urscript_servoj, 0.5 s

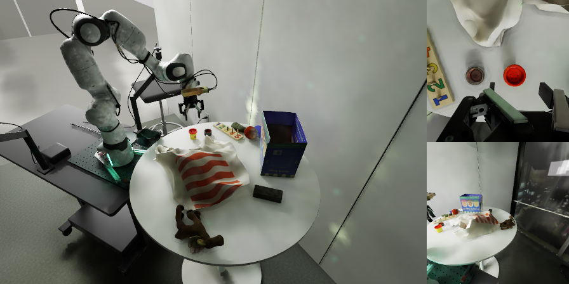R joints 32 -11 27 -148 -17 135 -71, 267 333 127, 21 -19 -96, -63 -78 2, 72. Camera 941 -609 857, -39 68 -62, 87 50 0
servoj([0.5604, -0.1932, 0.4628, -2.5744, -0.2954, 2.3486, -1.2422])
rq_move(45)

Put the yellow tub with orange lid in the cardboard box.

servoj([0.5675, -0.2234, 0.4595, -2.6206, -0.2681, 2.3898, -1.2302])
rq_move(44)
